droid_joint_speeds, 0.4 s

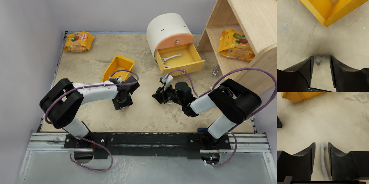R joints 38 93 17 55 -13 4, 257 -53 38, 57 73 -38, 74 -65 -15, 30. L joints -47 90 46 -38 -18 -68, 194 126 16, 31 11 -94, 37 -93 2, 40. Camera -168 31 879, 46 1 -89, 1 -100 -1

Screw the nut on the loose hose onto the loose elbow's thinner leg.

[-0.01, 0.12, 0.01, 0.08, 0.03, 0.13, 0.75, -0.01, 0.01, 0.02, -0.03, -0.01, -0.01, 0.63]
